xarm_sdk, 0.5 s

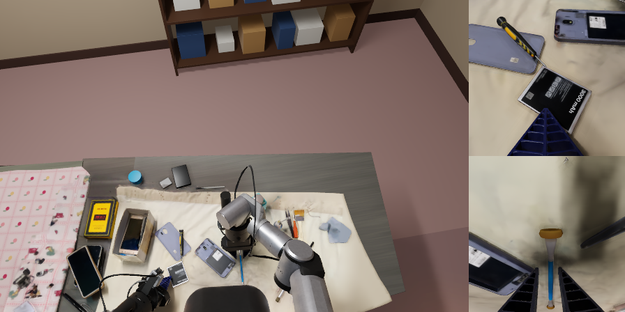R 343 -64 19, -25 0 -97, 3 -100 -1, 25. L 279 201 22, 62 -46 -64, -60 -80 0, 0. Camera 65 -45 1320, 48 -2 -88, -5 -100 -1
right.set_servo_cartesian([343.3, -64.0, 19.5, -179.5, 14.7, 2.1])
right.set_gripper_position(205)
left.set_servo_cartesian([279.0, 200.7, 22.4, -179.6, -50.2, -37.3])
left.set_gripper_position(0)

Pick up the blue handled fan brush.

right.set_servo_cartesian([344.1, -66.4, 11.7, -179.8, 15.0, 2.0])
right.set_gripper_position(0)
left.set_servo_cartesian([278.3, 200.7, 15.3, -179.8, -50.1, -37.1])
